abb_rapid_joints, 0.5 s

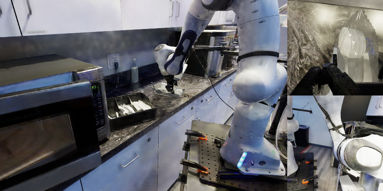R joints -34 17 -13 -128 -45 145 8, 326 -460 65, -27 -41 -87, 24 85 -47, 59. Camera 232 618 497, 26 -87 -41, -96 -28 -1
MoveAbsJ [-34.4,17.4,-13.2,-128.5,-45.3,144.5,7.8], vmax, fine, tool0;
g_MoveTo 59.0;

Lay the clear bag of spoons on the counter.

MoveAbsJ [-34.5,17.4,-13.1,-128.6,-44.8,144.7,7.3], vmax, fine, tool0;
g_MoveTo 87.6;
